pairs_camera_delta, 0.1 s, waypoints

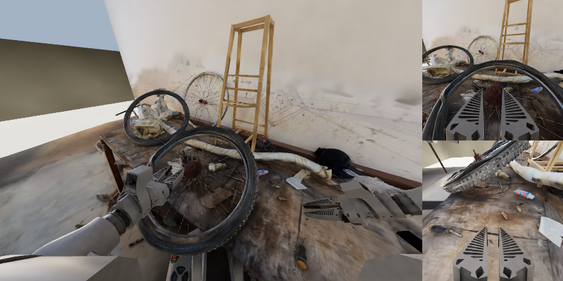R 423 305 516, -63 45 64, 51 -38 77, 32. L -149 124 497, 26 -24 93, 96 13 -24, 50. Base. Camera 578, 0 -87 -50

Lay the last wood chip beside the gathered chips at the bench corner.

R: position x=-2 y=-15 z=+21 rotation rx=+0.1 ry=-1.7 rz=-0.9 grip=+1 | L: position x=+0 y=+0 z=+0 rotation rx=+0.0 ry=-0.1 rz=+0.1 | base forward=+0 left=+0 turn_left=+0.0
